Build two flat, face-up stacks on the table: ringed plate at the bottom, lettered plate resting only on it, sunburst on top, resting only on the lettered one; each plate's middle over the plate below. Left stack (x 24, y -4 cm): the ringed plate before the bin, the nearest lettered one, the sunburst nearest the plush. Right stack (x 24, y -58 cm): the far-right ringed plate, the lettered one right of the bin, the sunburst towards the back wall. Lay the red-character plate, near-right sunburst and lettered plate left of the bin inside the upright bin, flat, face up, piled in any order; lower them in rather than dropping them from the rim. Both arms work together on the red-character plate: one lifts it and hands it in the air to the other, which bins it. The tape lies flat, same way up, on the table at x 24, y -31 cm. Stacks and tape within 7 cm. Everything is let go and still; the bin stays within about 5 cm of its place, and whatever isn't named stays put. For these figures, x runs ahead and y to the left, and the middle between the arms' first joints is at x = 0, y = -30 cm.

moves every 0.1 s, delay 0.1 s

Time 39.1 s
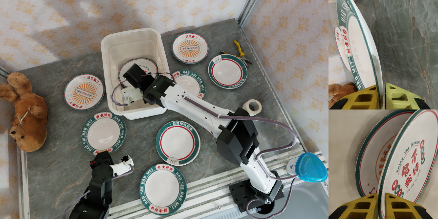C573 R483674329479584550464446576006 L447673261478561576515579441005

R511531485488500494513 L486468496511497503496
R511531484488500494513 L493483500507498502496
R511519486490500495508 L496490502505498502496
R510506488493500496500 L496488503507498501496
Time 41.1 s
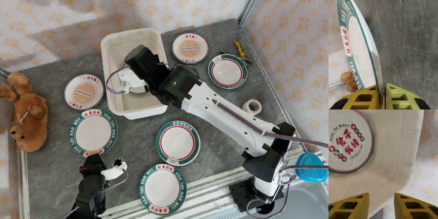C573 R492633330475566571480425563028 L443665261475552581514585450005

R546518488493509495500 L502502500
R544520489494509496500 L501501500
R544519488495508497500
R552520485495509497500
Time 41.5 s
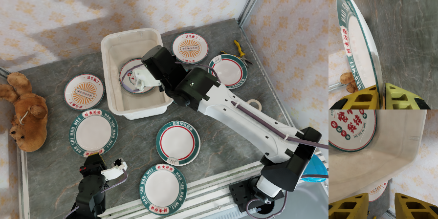C573 R504636329483568572485426566028 L443665261475553581514585449005

R542514488496508498500
R541513490496509498505
R542518489496509499505
R550526486495510497500
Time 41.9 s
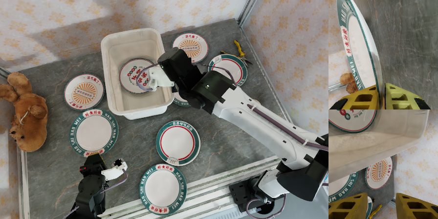C573 R514636330488567573490426566031 L443665261476553581514585449005

R542524487495508497500
R540523488496509498500
R539525487496509499500
R547532484495511498500
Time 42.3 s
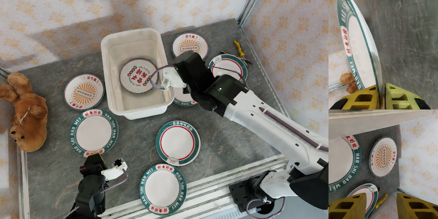C573 R527640330496567574497426567032 L443665261475553581514585449005

R539527486495509498500
R537528487496509498500
R536532486496509499500
R543539484495510499500
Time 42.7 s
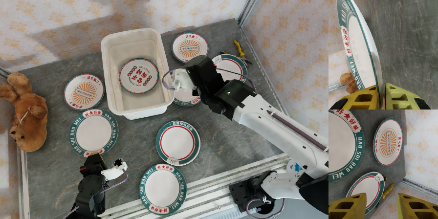C573 R537645329502567574503426567032 L443665261475553581514585449005

R536533485495508498500
R533532485496508499500
R532534485497508499500
R538541483496509499500
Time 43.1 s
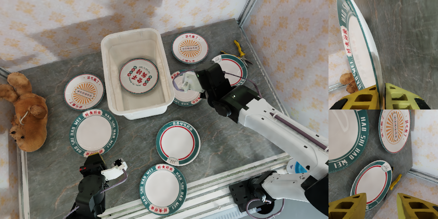C573 R546652329508567573509426567032 L443665261475553581514585449005

R533535484496508499500
R531535485496508499500
R528533485497507500500
R531536484496508499500
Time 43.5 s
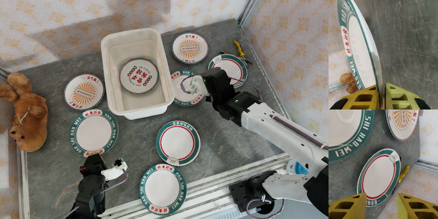C573 R555660329514567573514426566032 L443665261475553581514585449005

R530535483495507499500
R522527484496505499500
R518526484496504499500
R517527483495504499500
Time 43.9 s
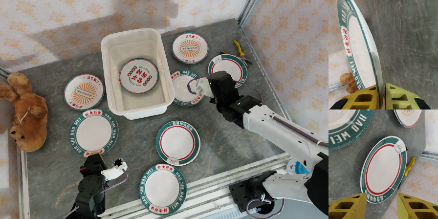C573 R561665329518567572518425564032 L443665261475553581514585449005

R517528482494504498500
R517528481493503498500
R516528481493503498500
R516530480492503498500
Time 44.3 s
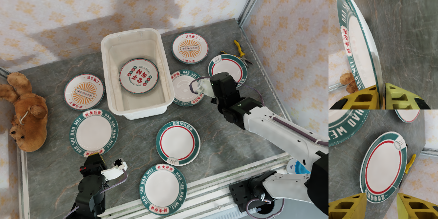C573 R563666329519566573521425562032 L443665261475553581514585449005

R516530480492503498500
R516530480492503497500
R514529480492502497500
R511528480491501497500
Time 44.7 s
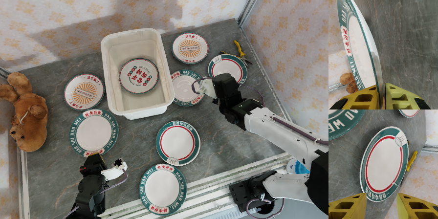C573 R565668329520565573522424561032 L443665261475553581514585449005

R510527480491501497500
R510527480491501497500
R510527480491501497500
R510527479490501497500
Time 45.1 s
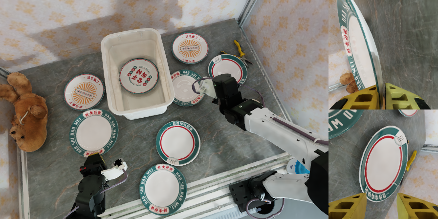C573 R565668329520565573523424561032 L443665261475553581514585449005

R509524482491501497500
R506516487493501498500
R504511491495500498500
R502509493496500499500
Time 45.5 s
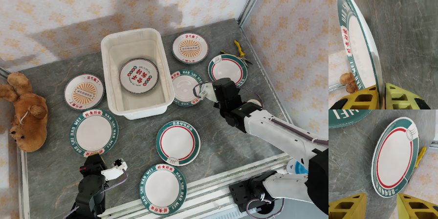C573 R567673326522568570522427564032 L443665261475553581514585449005

R501506495497500499500
R500504498
R500501499
hold
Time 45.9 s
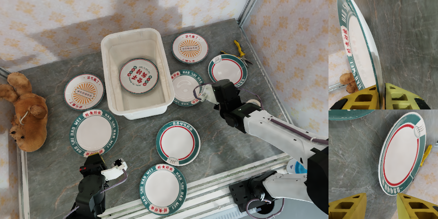C573 R568674324523570568521428566032 L443665260475553581514585449005

hold
R499499501
R501504506 L495490500
R503510511 L490480501
R504513514 L485466502502500501496
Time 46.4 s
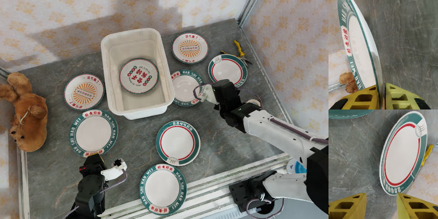C573 R569676324525571566521429567032 L441666260474555579514583447005

R502511518502498501500 L485452506506502500496
R499506519504497502500 L488448507507504500496
R498504522505496502500 L492449509507506501496
R497504524505496503500 L497452511507508502496
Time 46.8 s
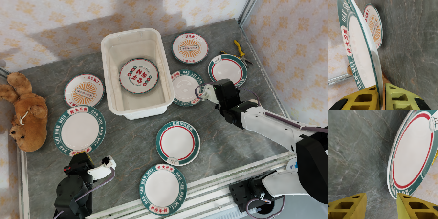C573 R572681326527572564522430568032 L435654261471551581515586451005

R496502523505496503500 L501460510506508501496
R497499525505496503500 L510460516507509501496
R496496529506496503500 L517459522507509501496
R495492528506497503500 L517467521506508500496
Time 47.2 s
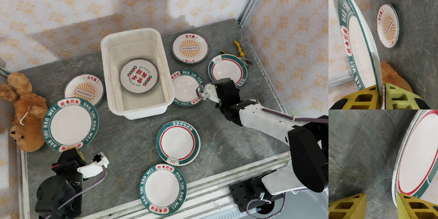C573 R574686330526572564522431569032 L433643265473547584511588454005

R494492527505497502500 L523470525505509499496
R495493524505496502500 L529473528504509499496
R496495524504496502500 L534471533504510499496
R496495520504497502500 L537471535504509499496
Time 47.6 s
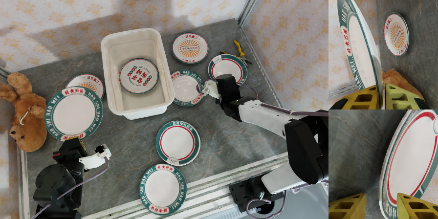C573 R575686334526571565522430568032 L439638274479548585507588453005

R494495516503497502500 L536472534503508498496
R493495512503497502500 L535475534502507498496
R493495512503496502468 L534477534501506498496
R493495512503496501468 L534481533499505497496
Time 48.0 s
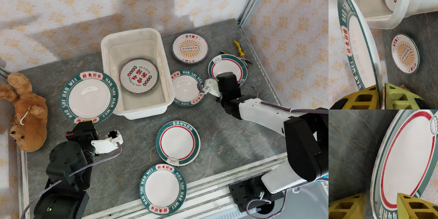C573 R575686336526571565522430568023 L448633284486549586503587451005

R493494512503497501487 L535483532498504497496
R495497508502498501493 L535485531496504497496
R495497507502498502493 L535487531495504497496
R496498505501498502493 L535489530495504497496
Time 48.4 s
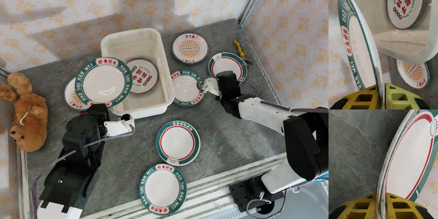C573 R574685338525569567521428566008 L459630297492553584500584446005

R496494503503499501494 L535492530495504498496
R496489502505499500494 L537494528494504498496
R497486500507499499494 L537495528494505498496
R496474494511499497494 L535495525495504498496
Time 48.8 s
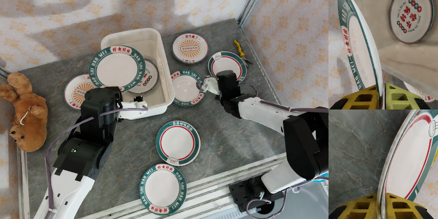C573 R573684339524568569520427565007 L468628308496558581497581442005

R498466488512500496494 L531496521496504498496
R499461484513501496495 L527497516497504497496
R501466487510502497500 L520498508498503497496
R503464490511504497500 L514498501498502497496
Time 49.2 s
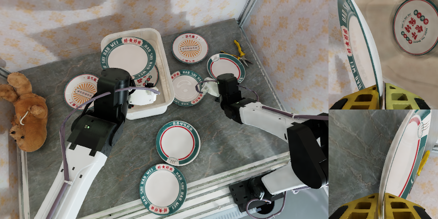C573 R571681335522566572517425564005 L474627316498560580495580440005

R504458494513505497500 L512498498499502497496
R504454494514505497496 L512496499500502497496
R505454495514506497496 L512496500501502496496
R506458495513506497496 L512496500501502496496
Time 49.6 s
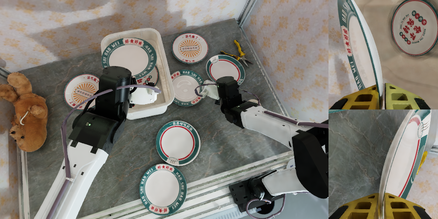C573 R570677333521564574516423562005 L474628315498561579495579439005

R507461495513507496496 L511496500501501497496
R508463494512507497496 L507496501
R508464494512507497496 L503498501
R508463494512507497496
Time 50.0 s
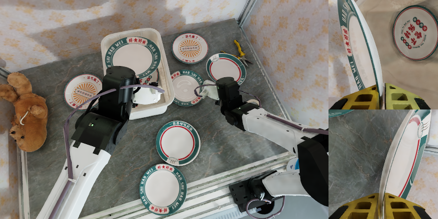C573 R570675331522562575514422561005 L477627315500561580496579439005

R508464496512507498496
R508467498512506498496 L498501500
R509470499511507498496
R509471499511507498496
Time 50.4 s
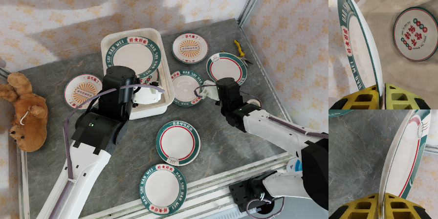C573 R570673331522562576514421560005 L477627315501561580497579439005

R509470499511507498496
R509470499512506499496
R508472500511506499496
R507477502510506499496
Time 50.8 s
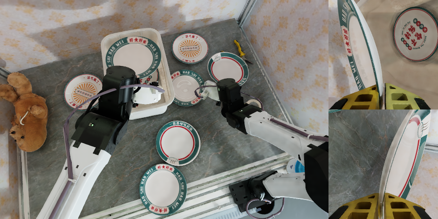C573 R571670329524559577514419557005 L477627315501561580497579439005

R505483504507505500496
R503491504505503500496
R501494503503502501496
R500496503
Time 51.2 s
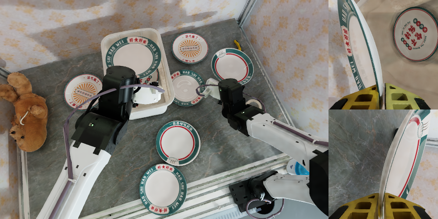C573 R572667330528554579515416552005 L477627315501561580497579439005

R499498502
R499499501
hold
hold
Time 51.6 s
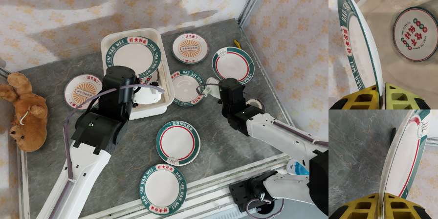C573 R572666330528553580516416551005 L477627315501561580497579439005

R498499490 L499511505498500500496
R497498479499501499496 L498521509496500501496
R496499464498502498496 L498531513493500501496
R498503454496503496496 L498536516492500501496
R502509450494504495496 L497532517493501500496
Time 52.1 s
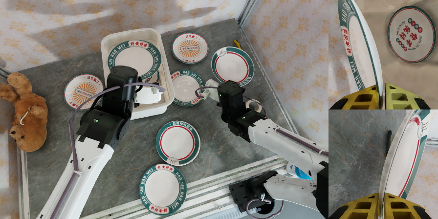C573 R568662324526550583518414547005 L477636317499566575495575434005

R507514447492506493496 L498525517494501499496
R509516446491507492496 L500519517495501498496
R510516445491508491496 L501518517494502498496
R512517444491508490496 L501522515493502499496
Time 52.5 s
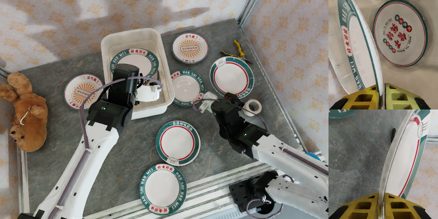C573 R566661310527551582519414547005 L475646323498571571496570429005

R515518443491509489496 L500527512492502499496
R518519442491509488496 L499531509491502500496
R521518441491509487496 L499530506491502500496
R523516441492509486496 L500528505492502500496
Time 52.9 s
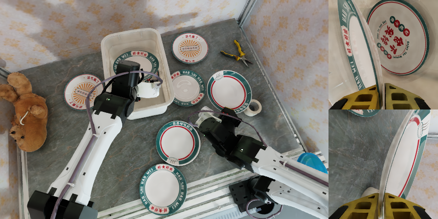C573 R562664296527554579521416550005 L475656327498575566496566425005

R525512442493510485496 L500525505493502500496
R527508445495510484496 L500520503494502499508
R527506447496510482496 L500517502495502499500
R528502449497509481496 L500514500496502499500
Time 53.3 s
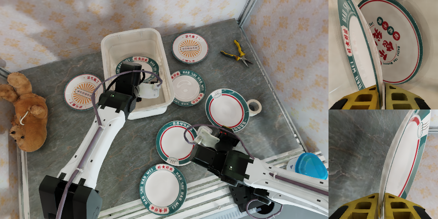C573 R560669279529558576524419553005 L474663328498579562496562421005

R529504451497509480496 L500516498494502500509
R531505453496510479496 L500520495492502500500
R535509465496510478496 L500526492489502500514
R537510477497509477496 L499529490488502501500
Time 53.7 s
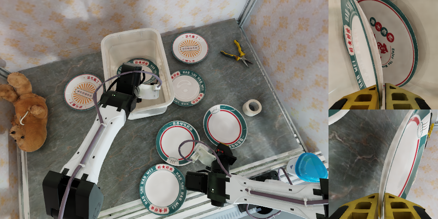C573 R558675265530561573527421555005 L474667328498580560496560420010

R539508489498507477496 L499530487486501501496
R538507494499504476496 L498537482484501501490
R537502496499502476496 L497538481483501501500
R537497497499501475496 L497537480484501501500
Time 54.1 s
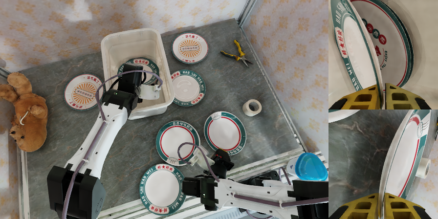C573 R559681263534562571532422553005 L475671328498582557495557418006

R537492497498500474514 L497533481485501501513
R538490497498499474500 L497530481486501500512
R538489496498499473512 L497516484489501500508
R537488495498499473500 L497501487492501500500
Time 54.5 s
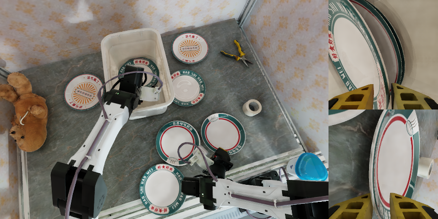C573 R559681263534562571533422553018 L475674327498584554495554416018

R534486492498500474509 L497486490496501500500
R529482489499500477508 L497471492499501500500
R524480488499501479500 L497461494502501499500
R520477486498502480500 L497448494505501499500
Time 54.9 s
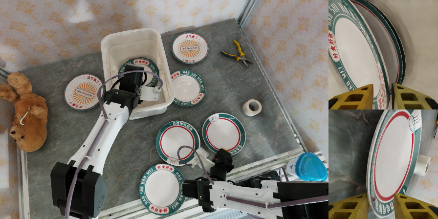C573 R561681261537558573526419552026 L475672327498584554495554416019

R517474484498503481500 L498437494509501499500
R516472481498503482500 L498430493511501499500
R521476485498504481500 L498443493508501500500
R527475489499505485513 L497448492508501500500
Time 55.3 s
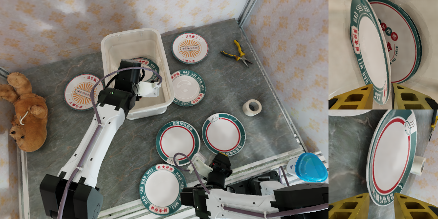C573 R557678258535557574525418552026 L475656329500576565497565424019

R530473493500506490513 L497455489506501501500
R529472493501505493507 L497464486504501502500
R535468499501504500511 L501468478502498503505
R544466506501504503511 L506472470499495503505
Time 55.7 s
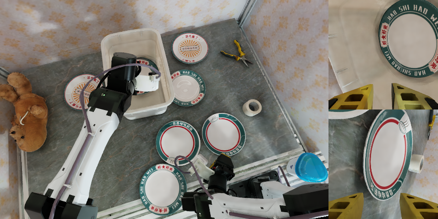C573 R557675257531559575533420550041 L474644330500570572498572430020

R551467512500504503516 L515482459497494502506
R550470516500503501510 L520493449494493502500
R550475518500502497505 L519503442491492502500
R543483513499499490500 L508510453490493503500
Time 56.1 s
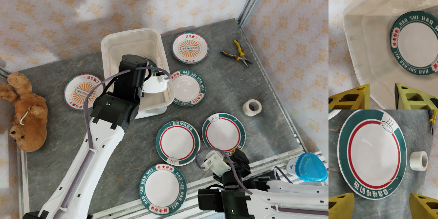C573 R565667261518566573556432547058 L484633322498564577502577436026

R541487512498498490510 L504516453489492503500
R541490513497497491510 L504519451489492504500
R544491515496498495506 L507521444489491505500
R534494511496496495500 L508516449490494505500
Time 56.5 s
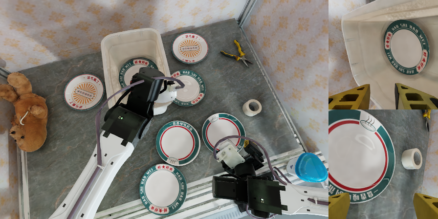C573 R573663267515567573565438544068 L490634313494565576506576435026

R529499509495494495509 L507516449491493504506
R526505509493493496509 L503518449491491505505
R526509510492493500505 L504521445491490505500
R515510506491490500500 L502520451491492506500
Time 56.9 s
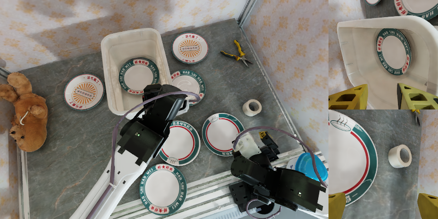C573 R582660272515565574571441538076 L497635305492565576510576436030

R505512506491486503507 L500521451491492506500
R499516508490484506507 L497522451492491507500
R502515510492486512500 L500524446492490507500
R493512508494483511500 L497522452492492508500
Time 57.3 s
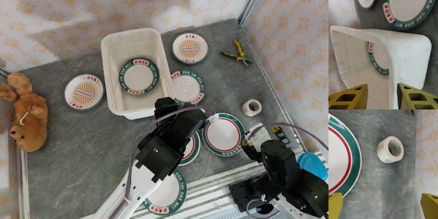C573 R591661277516568572577446534083 L505638295490566575514575436030

R486510511496480513506 L495523454492491508500
R484510514497479516506 L492527455492490509500
R492510516498484519500 L495532451492489509500
R489510513498484516500 L493533456492492511500
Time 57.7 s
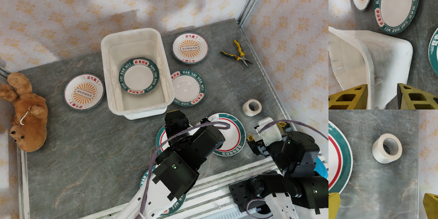C573 R598663281509572569583457534088 L513640283488566574521575437030

R485507515501483518500 L492538457492491512505
R486503517502483519500 L490544459491490514505
R494503518502487521500 L493550456491490515500
R491499515503488518500 L491546461491492515500
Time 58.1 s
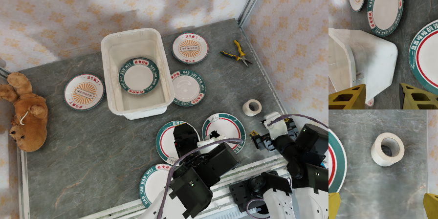C573 R601668285497576565588471538088 L520646274486567573527574438034

R491491518505488517500 L489543462492492515500
R495486521506489518500 L488540463494491515500
R500484525506491519500 L491543459494491515500
R498486520505491517500 L489538464494493516500
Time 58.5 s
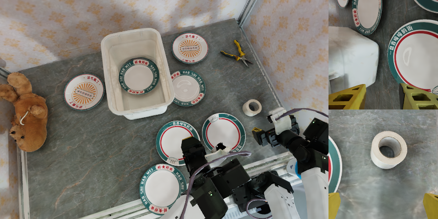C573 R604669290486576563591484539088 L526655265483568571531572438034

R494487517505491515500 L489534466495493515500
R493484514505492514500 L488529469496492514500
R495485514503493514500 L490528468497492514500
R494488511502493514500 L488528468497493516500
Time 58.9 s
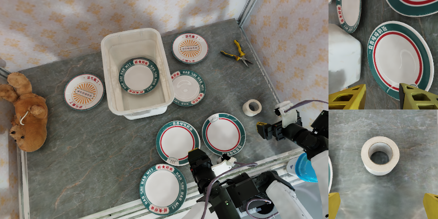C573 R607670294479576562591492540088 L530662258481570569534571438034

R491489507503493512500 L481522476497495517500
R487490503503493511500 L478518480497495517500
R485490500503493510500 L476514483497496517500
R485490500503493509500 L478515483497496517500
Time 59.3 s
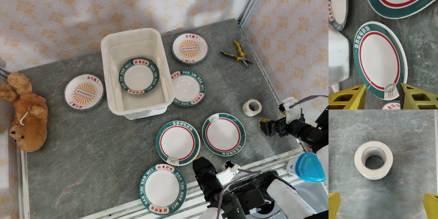C573 R608669296476575562591496540088 L534668253478571568539570440034

R485491500503494509500 L478515482497498518500
R485491499502494509500 L477515483497498518500
R486493499502495509500 L476513484497498518500
R487495498501496508500 L476513485497498518500
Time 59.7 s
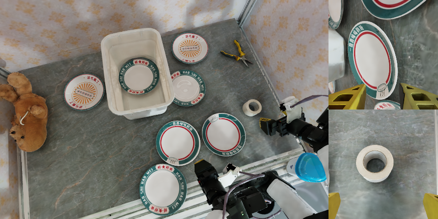C573 R608667297473573563590497542088 L536670250478571567540569440034

R488498497500497507500 L476513485497498519500
R491499497500498505500 L475512486497499519500
R495499499500499503500 L474510488497499519500
R498500500 L472507490497500519500
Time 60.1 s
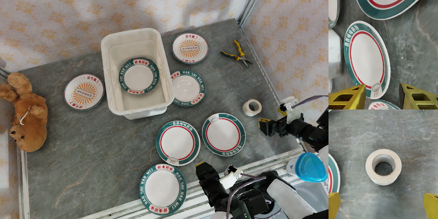C573 R605667296467572562589502545088 L537672249477571567542569441034

L472507491497500519500
L472507491497500520500
L472507491497500520500
L473505492497500519500
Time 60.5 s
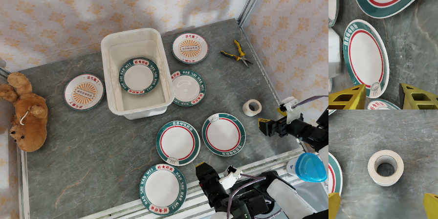C573 R604667296467571562589503545088 L537673248475570566540570441034

L475501493497500516500
L478497495498500513500
L482496497498500510500
L486496497498500509500
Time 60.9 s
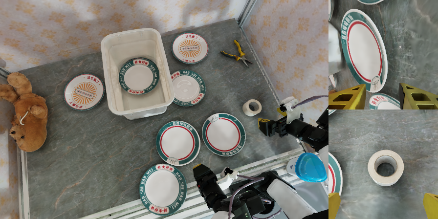C573 R604667296467571562589503545088 L533674247469569565534572440034

L489497498498500507500
L492498498499500505500
L495500499499500503500
L497501499
